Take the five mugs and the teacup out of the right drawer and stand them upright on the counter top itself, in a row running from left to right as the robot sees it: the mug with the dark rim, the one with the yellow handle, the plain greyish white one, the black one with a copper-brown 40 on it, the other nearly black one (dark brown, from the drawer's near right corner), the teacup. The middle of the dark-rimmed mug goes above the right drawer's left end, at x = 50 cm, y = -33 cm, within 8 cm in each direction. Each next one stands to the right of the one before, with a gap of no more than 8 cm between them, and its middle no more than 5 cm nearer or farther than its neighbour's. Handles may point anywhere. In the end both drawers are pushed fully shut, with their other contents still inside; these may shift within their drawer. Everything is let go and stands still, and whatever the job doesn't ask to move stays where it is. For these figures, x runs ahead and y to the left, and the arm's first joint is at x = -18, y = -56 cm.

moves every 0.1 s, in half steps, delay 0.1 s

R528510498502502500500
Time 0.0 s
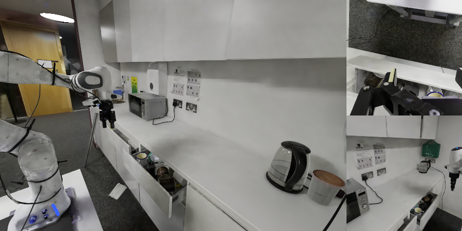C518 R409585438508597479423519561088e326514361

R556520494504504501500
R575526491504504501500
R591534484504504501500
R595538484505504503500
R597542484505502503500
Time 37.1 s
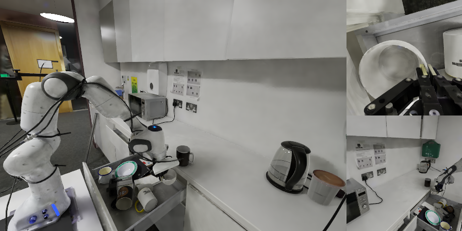C518 R489652420511599508412514454006e394516397

R475500498
R482508499
R486504500
R492500501
R496498503
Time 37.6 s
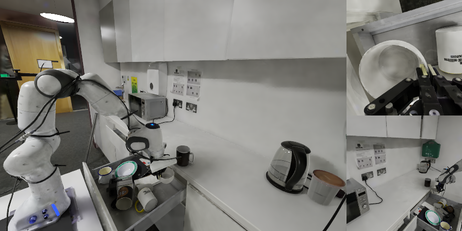C518 R485651420510599507412512455006e390514396

R498496502
R500496500
R500496500
R500496500
R500496500
hold
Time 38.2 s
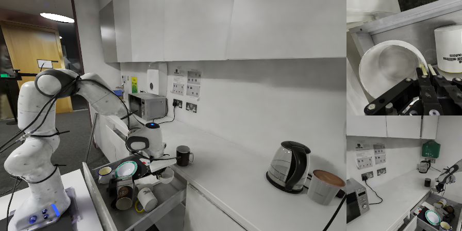C518 R485651420510599506411512455006e390514396

hold
hold
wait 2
R499464490500506500495
R499426480500512500495
R510388470500522500495
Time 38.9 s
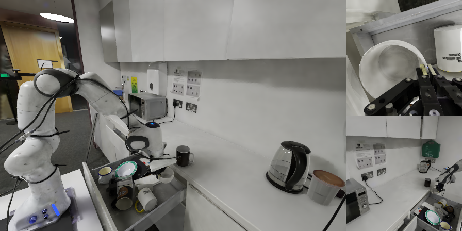C518 R485649419509599506411511456006e388513395

R521362466502528500495
R536354468502532502495
R548358471502534502495
R565368474500534502495
R579380476500534502495
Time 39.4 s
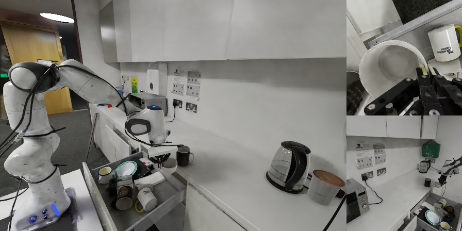C518 R489624413510599505404511474006e377509390

R601396483500534502495
R615408487500536502495
R625448500498532502495
R631484509498528502495
R630512517499524504495
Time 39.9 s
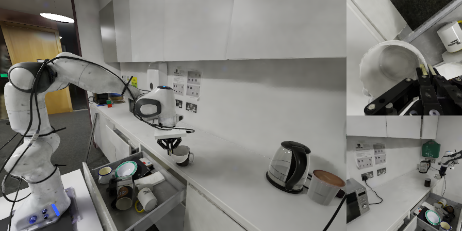C518 R501603410511599504401511494006e378509390

R623542524499524504495
R618560531499524504495
R610570534501522504495
R599580540503516504495
R590586547502510502495
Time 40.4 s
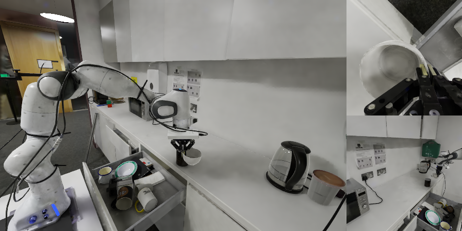C518 R519607412510600500401510510006e396517395

R582588550504506501495
R577592555
R575596556506502499495
R563574545506500497495
R550562535506500497495
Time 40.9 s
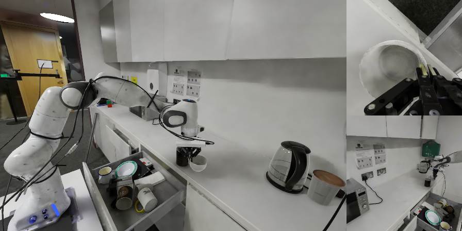C518 R528621418508600498401508514006e407526400

R538550527508500497495
R530544522508500497495
R525542520508500497495
R523542521508500497495
R523542519508500497495
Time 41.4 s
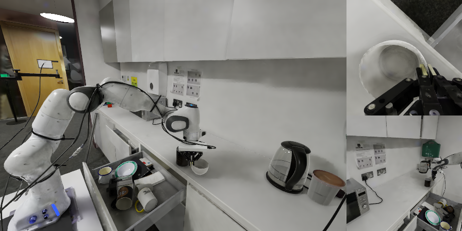C518 R531626419508600498401508514006e411530401

R521542519508500497495
R519542519508500497495
R519536519508500499529
R517530520508500499529
R517526520508500499527
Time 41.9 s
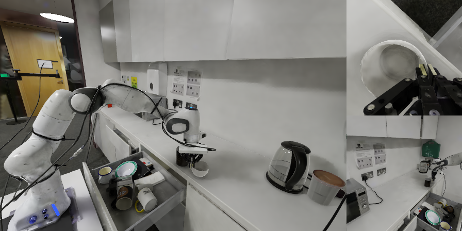C518 R532629419508600498401508514013e412531402

R517526520508500499517
R515528520508500499507
R515528518508500499500
R514526514506500499500
R513520506
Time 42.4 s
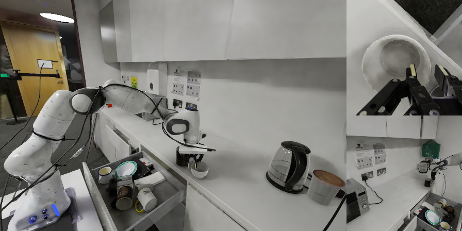C518 R532631421509600500401509514034e413532402

R510512502
R506502499
hold
R500494500
R496472501
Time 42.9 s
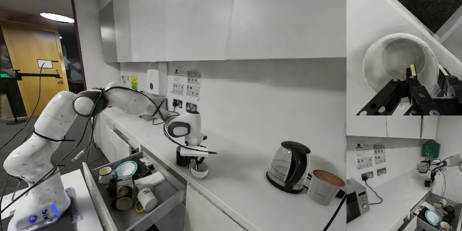C518 R534633421509600501402509515034e415534402

R494450501
R492412499
R487382496
R485400494
R483434492
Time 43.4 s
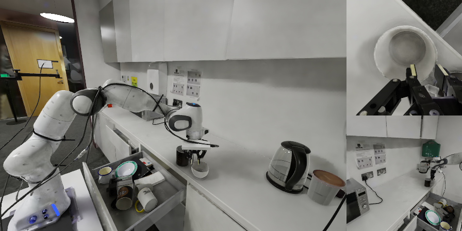C518 R536622422510599502402510515034e413533401

R480474491
R480498491
R482504490
R483504492
R487504492
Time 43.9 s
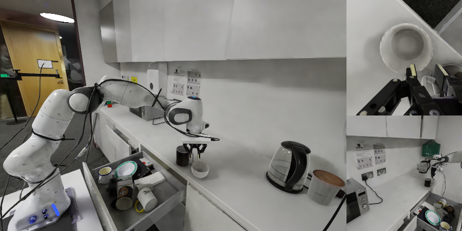C518 R535616422510599502402509515034e412531400

R489502492
R493500493
R493498495
R495496497
R496494499
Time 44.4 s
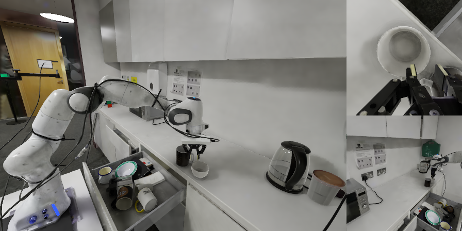C518 R534617422509600501401508514034e412530400

R496494499
R496496501
hold
hold
hold
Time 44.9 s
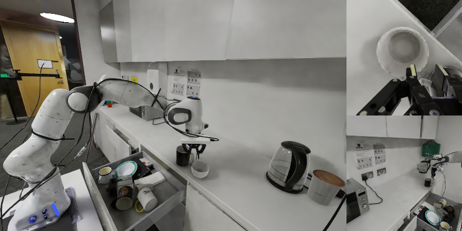C518 R534616421509600501401508514034e411530400

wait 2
R473502494507514505505
R444504488514526510505
R446502488516526510500
R431506484518532513500
R423514483520538515500
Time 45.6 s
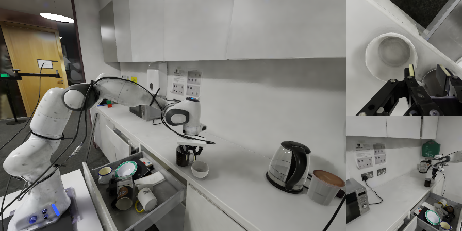C518 R528617420505600504402504521039e408527399

R433516488518534513500
R427520485518536515509
R423524485519538517509
R437520487516534514506
R433522486516536516504
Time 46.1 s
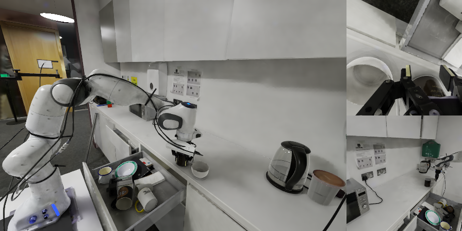C518 R515622417496599513408491539048e403522396

R429524486517540518500
R442518488515534516500
R435520485515536518500
R431522486515540520500
R444518488513534516500
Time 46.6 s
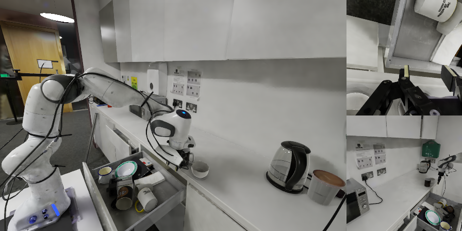C518 R502627414488597522419477554052e398518393

R437520487513536520509
R433522486513540522509
R446516490513534518506
R441520486511536521504
R435522485512538525500
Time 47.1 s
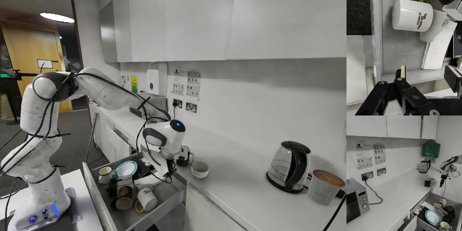C518 R489633411480593531434464566062e395516391

R448516490509534521500
R445518486509536523500
R439520487510538525500
R452516489509534521500
R448520488508534525500
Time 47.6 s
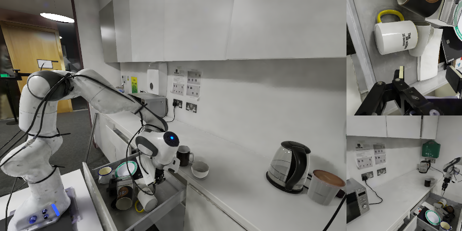C518 R476639408472588539453452574066e394515389

R443522486508536527500
R456516488506532523500
R452522487506534525500
R447526486504536530500
R460520490504532526500
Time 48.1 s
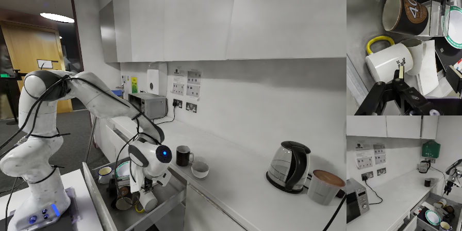C518 R463645406465581547473444578066e394515387

R456528486504532528500
R458532488504534530500
R466530489504530526500
R472534490503524520500
R478532491502518512500
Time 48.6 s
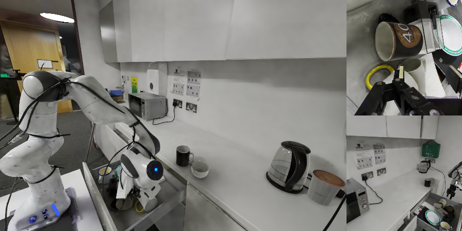C518 R452650404459574553493439579066e395516386

R485530494499514508500
R491526493499512504500
R499524494498512500500
R505522493500512498500
R509520493500510498500
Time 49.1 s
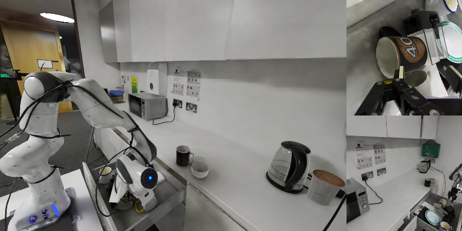C518 R444655404456571555500439579066e396517386

R511520490500510498500
R511520490500508498500
R511522490499508496500
R515518490499508496500
R519516491501508496500
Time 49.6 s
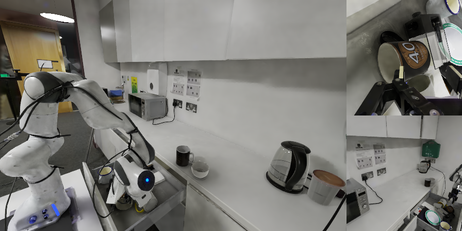C518 R441657404456571555502439579066e396517386

R523512491501508496500
R525510490501508496500
R525510490499508496500
R525510492499508496500
R521508493499506496500
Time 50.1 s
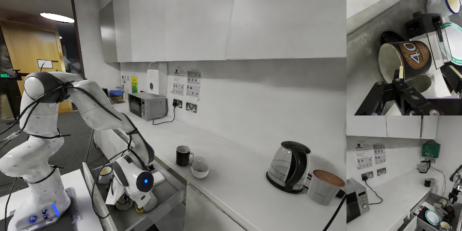C518 R441658403457571556503439579066e396517385

R517506493
R512504496
R510502499
R506500501
hold
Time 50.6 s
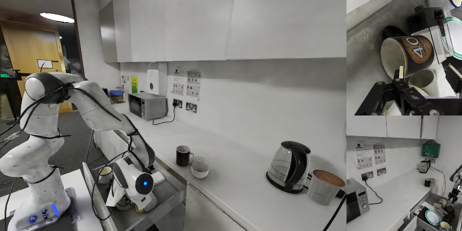C518 R444659402460572557504439579066e397517385

hold
hold
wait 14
R492520511
R483542523498504500500
R476562532498506500500
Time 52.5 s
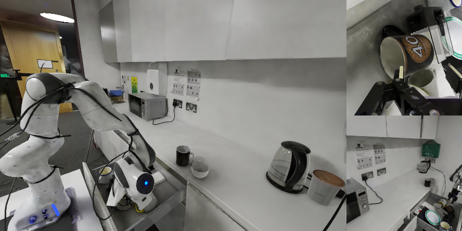C518 R444659403459571557504439579066e398518386

R473578534496506499500
R474572528
R477562524
R488540512497500496489
R494524503497500496489
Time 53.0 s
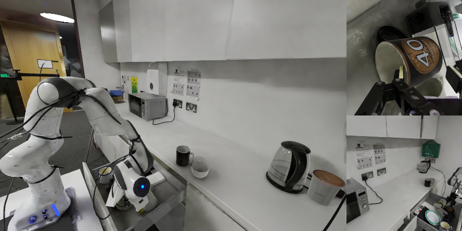C518 R439669410460571558507440579064e403521388

R499512496497500494491
R503508493
R501508496
R501506496
R499506496
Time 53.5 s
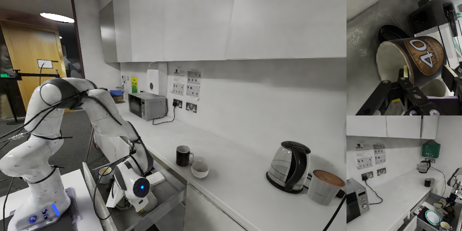C518 R439671410460572557506440580054e404522388

R498504498
hold
hold
R497484507500500500460
R498470512500500500460
